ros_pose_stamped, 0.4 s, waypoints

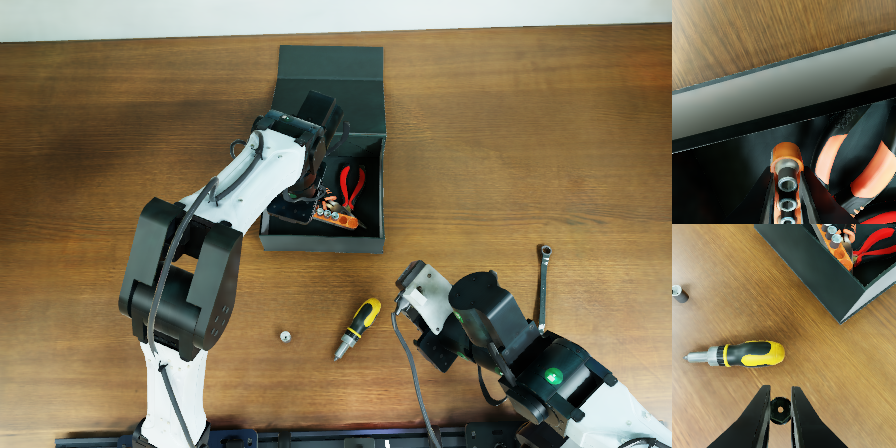R 186 -74 125, 45 51 -73, 75 -66 0, 12. L 379 89 47, 6 6 -100, 95 -30 4, 16. Camera 28 29 896, 35 0 -94, -3 -100 -1
right_pose: {position: {x: 0.1860, y: -0.0737, z: 0.1253}, orientation: {x: -0.847, y: -0.385, z: -0.334, w: 0.150}}
right_gripper: {position: 0.0123}
left_pose: {position: {x: 0.3794, y: 0.0889, z: 0.0468}, orientation: {x: -0.806, y: -0.590, z: -0.043, w: 0.008}}
left_gripper: {position: 0.0156}

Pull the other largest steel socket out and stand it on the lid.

right_pose: {position: {x: 0.1861, y: -0.0736, z: 0.1255}, orientation: {x: -0.847, y: -0.385, z: -0.335, w: 0.150}}
right_gripper: {position: 0.0000}
left_pose: {position: {x: 0.3697, y: 0.0915, z: 0.0325}, orientation: {x: -0.809, y: -0.586, z: -0.036, w: 0.027}}
left_gripper: {position: 0.0000}
